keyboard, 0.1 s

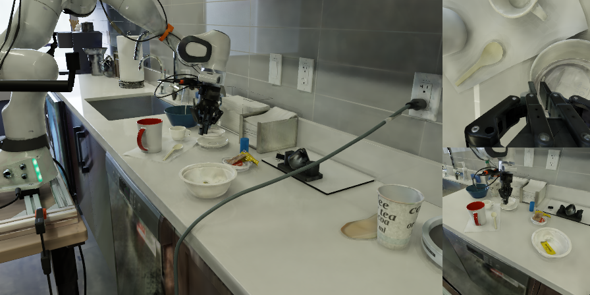R -63 390 1305, -18 97 -18, 79 25 56, 13. Camera 451, 0 33 95, 100 0 0

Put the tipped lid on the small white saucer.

> x1
